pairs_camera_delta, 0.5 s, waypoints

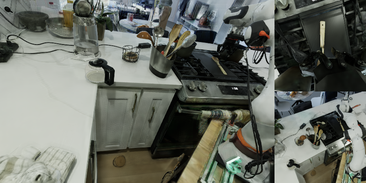R 666 -265 1059, -20 87 45, -97 -22 1, 42. Camera 439, 17 -77 -62

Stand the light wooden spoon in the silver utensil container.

position x=+11 y=+23 z=+51 rotation rx=+1.9 ry=+0.7 rz=-0.1
